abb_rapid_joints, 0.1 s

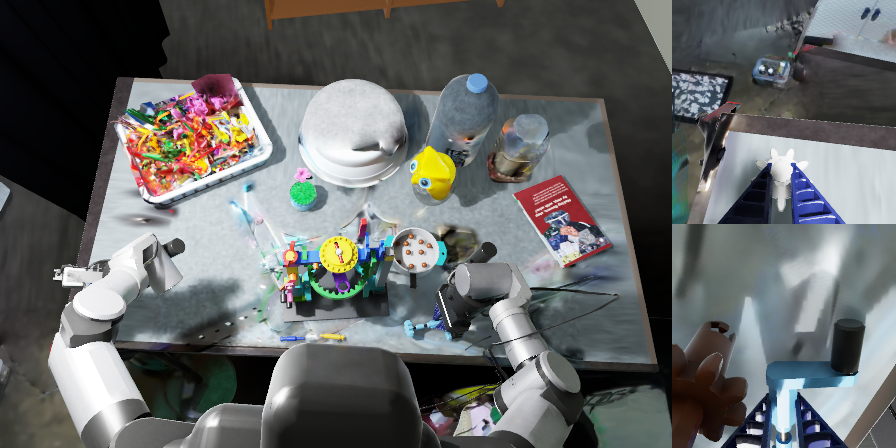R joints -42 -42 40 -57 -68 72 -5, 359 -277 19, -8 13 -99, -96 -28 4, 18. L joints -61 53 -94 -53 55 75 -48, 354 576 108, -12 78 -62, 99 15 1, 15. Camera 39 -12 1326, 40 0 -91, 5 -100 2
T_ROB_R: MoveAbsJ [-41.6,-41.6,39.7,-57.2,-68.5,71.6,-5.3], vmax, fine, tool0;
T_ROB_R: g_MoveTo 17.7;
T_ROB_L: MoveAbsJ [-60.6,52.9,-93.6,-52.9,54.7,74.5,-47.8], vmax, fine, tool0;
T_ROB_L: g_MoveTo 14.5;

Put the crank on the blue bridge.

T_ROB_R: MoveAbsJ [-41.3,-43.0,39.5,-60.1,-68.7,72.7,-3.5], vmax, fine, tool0;
T_ROB_R: g_MoveTo 4.5;
T_ROB_L: g_MoveTo 0.0;
